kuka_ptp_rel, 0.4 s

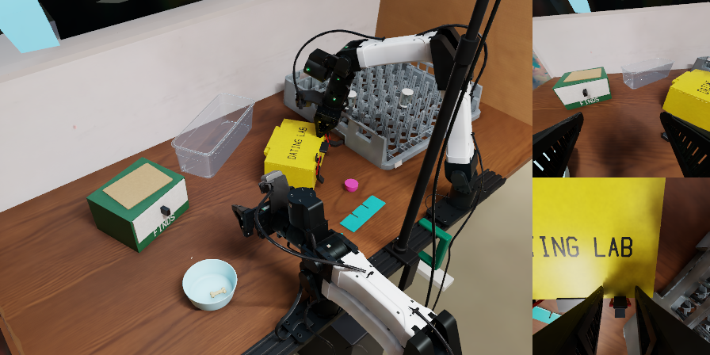R joints 20 108 87 -55 -3 -16, 384 -111 119, 20 12 -97, 57 -82 2, 37. L joints -3 1 0 -9 -1 1, 242 245 159, 99 -1 -16, -2 -100 -6, 96. Camera -356 698 881, 58 -48 -66, -63 -77 0

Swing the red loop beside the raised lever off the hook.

R: PTP_REL {A1 -0.08, A2 0.23, A3 0.50, A4 -0.43, A5 -0.16, A6 -0.05}
R: GRIP(28.4)
